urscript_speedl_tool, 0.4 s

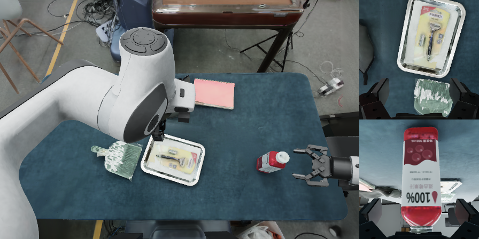R 435 723 129, -82 52 23, -27 -1 -96, 85. L -52 541 214, 0 100 -1, -7 -1 -100, 70. Camera 860, 0 92 39, 100 0 0

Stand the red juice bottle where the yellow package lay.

speedl(in_tool([-0.001, 0.000, -0.002, 0.00, 0.00, 0.00]), a=5) # right
rq_move(0) # right
speedl(in_tool([0.000, 0.000, 0.000, 0.00, 0.00, 0.00]), a=5) # left
rq_move(46) # left
